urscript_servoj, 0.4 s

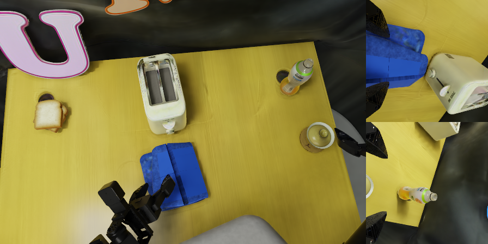R joints 3 -8 -46 -130 32 48 93, 380 -446 248, 75 30 -59, 39 -92 3, 92. L joints 38 19 -9 -141 65 36 39, 293 90 99, 64 -30 -70, 16 -85 51, 80. Camera 186 26 1018, 29 -3 -96, -11 -99 0
servoj([0.0575, -0.1433, -0.8050, -2.2737, 0.5614, 0.8301, 1.6188]) # right
rq_move(0) # right
servoj([0.6552, 0.3246, -0.1589, -2.4610, 1.1411, 0.6323, 0.6833]) # left
rq_move(34) # left

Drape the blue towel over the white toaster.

servoj([0.6354, 0.3442, -0.1864, -2.4181, 1.1283, 0.6006, 0.6661]) # left
rq_move(33) # left
